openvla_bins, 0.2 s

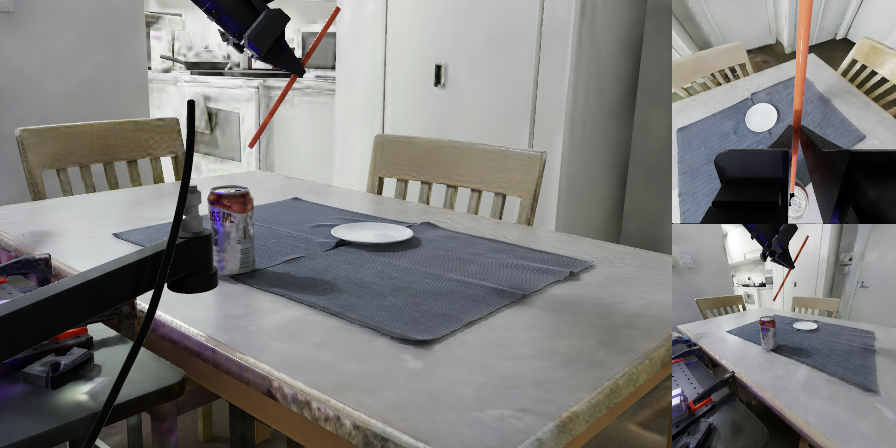R -55 -215 969, 72 60 36, 27 25 -93, 5. Camera 318, 1 -97 -25

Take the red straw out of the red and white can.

146 178 113 104 122 159 0
